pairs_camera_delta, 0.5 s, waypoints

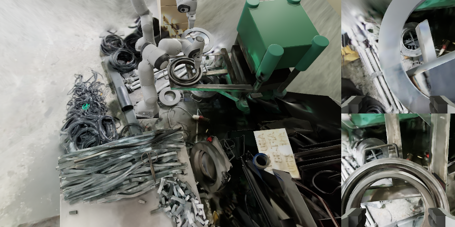R 220 -451 1928, -2 43 90, 3 90 -43, 69. L 187 -874 2142, -3 44 90, 7 90 -44, 69. Camera 1781, 0 -45 -89

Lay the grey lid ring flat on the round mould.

R: position x=+20 y=-63 z=+55 rotation rx=-1.3 ry=+0.5 rz=-2.9 grip=+1 | L: position x=+25 y=-3 z=+17 rotation rx=+0.9 ry=-0.5 rz=-0.4 grip=+1
